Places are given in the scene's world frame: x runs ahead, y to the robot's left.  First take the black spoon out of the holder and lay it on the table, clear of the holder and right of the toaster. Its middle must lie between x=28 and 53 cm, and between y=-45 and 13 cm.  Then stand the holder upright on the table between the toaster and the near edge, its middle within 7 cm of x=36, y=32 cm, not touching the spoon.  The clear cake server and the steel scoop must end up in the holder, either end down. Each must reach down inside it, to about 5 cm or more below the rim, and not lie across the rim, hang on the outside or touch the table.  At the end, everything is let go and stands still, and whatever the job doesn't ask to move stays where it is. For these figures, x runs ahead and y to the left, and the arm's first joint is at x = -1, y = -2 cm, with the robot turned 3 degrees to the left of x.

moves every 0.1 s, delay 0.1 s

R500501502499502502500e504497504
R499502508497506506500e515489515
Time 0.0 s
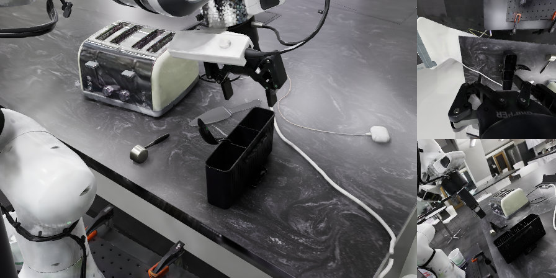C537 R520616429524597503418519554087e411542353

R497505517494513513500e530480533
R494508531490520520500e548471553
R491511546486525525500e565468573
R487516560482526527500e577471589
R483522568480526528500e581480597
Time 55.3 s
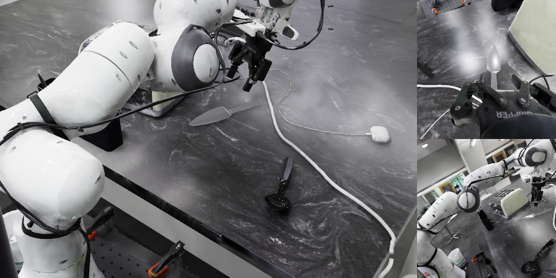C537 R517665530457587475450500586080e480606450

R498499501
R499498502
R500498502
R500498502
R500498501
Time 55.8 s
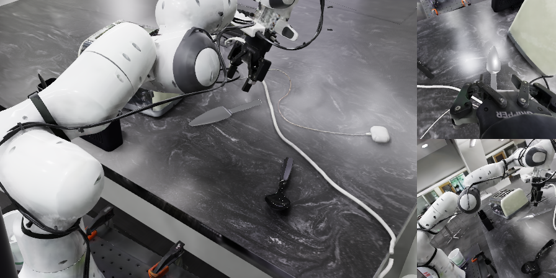C537 R516665529456586475450500586080e480606450

hold
hold
hold
R500502500
hold
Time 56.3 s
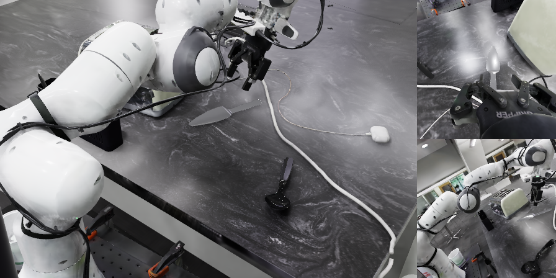C537 R516665530456586475450499586080e480606450

hold
hold
hold
hold
hold
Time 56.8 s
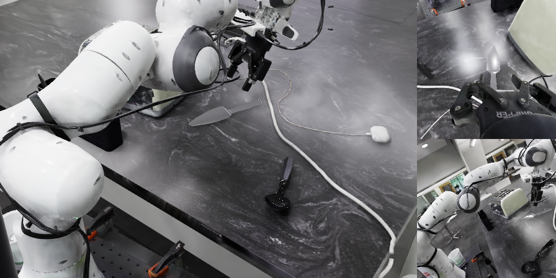C537 R516665530456586475450499587080e480604451

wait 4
R495514497
R492522497499500500500
R489525493e475448505
R485528487
R483528482e473449502
R482531479
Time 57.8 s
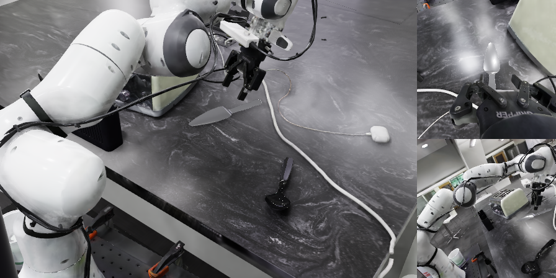C537 R513675531457587475451500587080e475597452

R484526480
R487520483
R492512487
R496506491
R499502495
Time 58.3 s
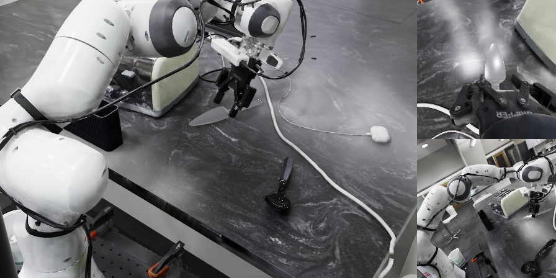C537 R507685526456586473450502587080e469589453

R501500497
R502499499
R503499500
R504498501
R504498501
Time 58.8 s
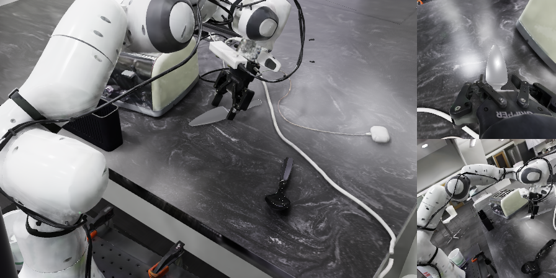C537 R506686524456586473450502587080e468586453

R503498501
R501499502
R500500502501501500460
R500501502501501500460
R499501501501500500460
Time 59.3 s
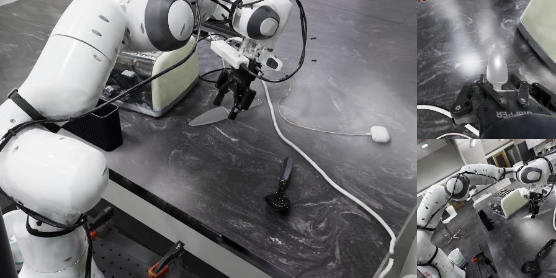C537 R508685524457586474450501587073e468586453

R499500500500500500460
R500501499500500500460
R500501499499500500460
R500501499500500500460
R500501500500500500460
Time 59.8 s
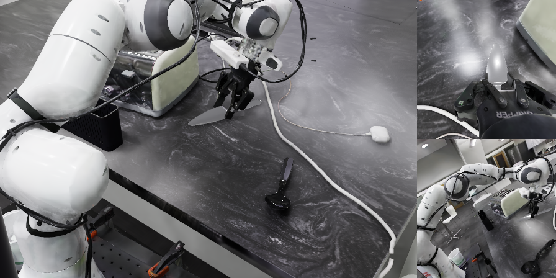C537 R507685525456586475450500587057e468585452

R501501500
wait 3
R498479498
R496457496
R485440488
R473429478
R462428468
R456430462497500501490
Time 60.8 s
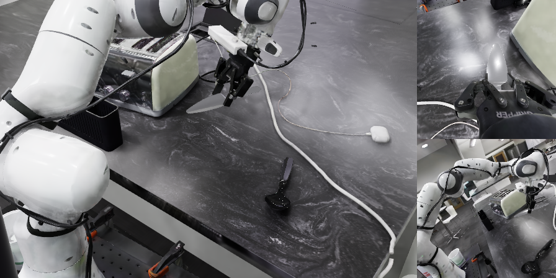C537 R505672524457587477450498587057e464576449

R453434458496500501490
R452436456496501501490
R465454465497501500490
R477471474497502500490
R489486483497502500490
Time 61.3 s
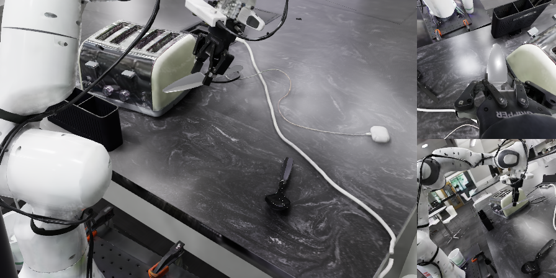C537 R491651514456587476449498586057e454556438

R496495490497502499490
R500498495497502498490
R501497498497501498490
R502496500498501498490
R501495501
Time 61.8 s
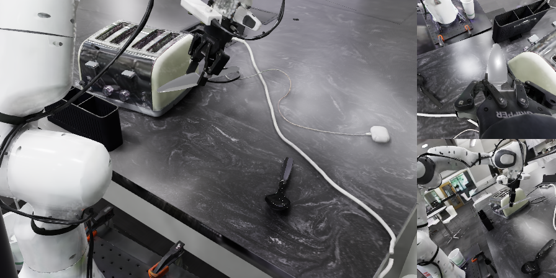C537 R489650510456586475450499586057e453553435

R501495502
R501496502
R501498501
hold
hold
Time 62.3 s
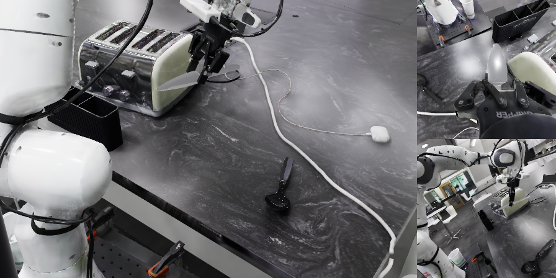C537 R489648510457587475450500587057e452551433

hold
R489492498504499493490
R477483495509498487490
R465476492513497481490
R455471486516497479490
R451472480518497479490
R451476476519497479490
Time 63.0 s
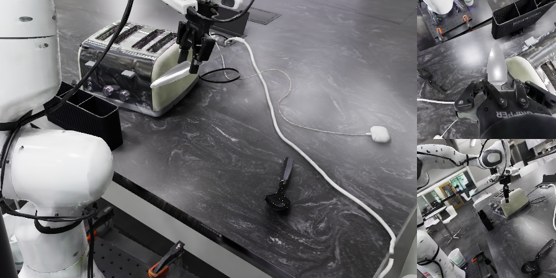C537 R483641512476595482447502585057e445543422

R452482474519497480490
R452485474519497480490
R452487476519496480490
R452488477519496480490
R453489478519495480490
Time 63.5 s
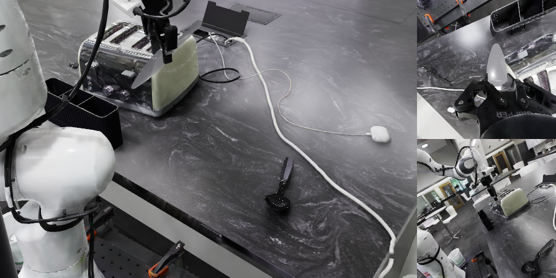C537 R468632508505600502445501583057e439533394

R454491479519495480490
R456492480519495480490
R458494480518495480490
R471497483513496486490
R476499484512497487490
